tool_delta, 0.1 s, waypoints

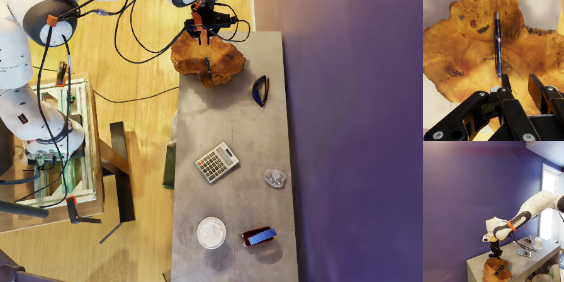R -25 1022 711, 2 98 -17, -99 0 -11, 28. Camera 1192, 0 95 30, 100 0 0

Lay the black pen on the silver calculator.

R501497513501500499499
